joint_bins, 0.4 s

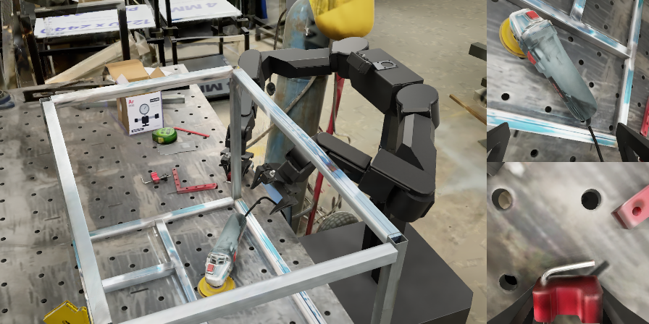R joints -77 31 100 -92 -83 -17 58, 483 -92 17, 18 19 -97, 72 -69 0, 47. L joints 75 -53 -63 105 104 67 -47, 529 293 217, 60 -15 -78, 28 -88 39, 89. Camera 996 1425 1175, -28 -78 -56, -94 34 0

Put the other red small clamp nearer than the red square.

128 128 128 128 128 127 128 185 128 128 128 128 128 128 128 229
